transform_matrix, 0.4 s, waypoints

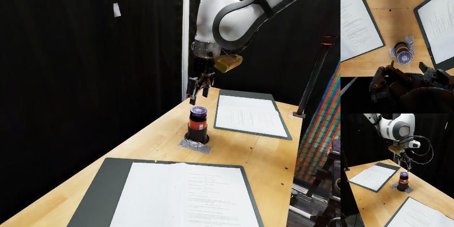R 669 113 176, 8 1 -100, -1 100 1, 88. Camera 358 661 474, 55 -67 -50, -77 -63 -1
matrix: -0.997 -0.010 0.081 0.669 -0.010 1.000 0.010 0.113 -0.081 0.009 -0.997 0.176; gripper: 0.088

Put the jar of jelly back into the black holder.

done
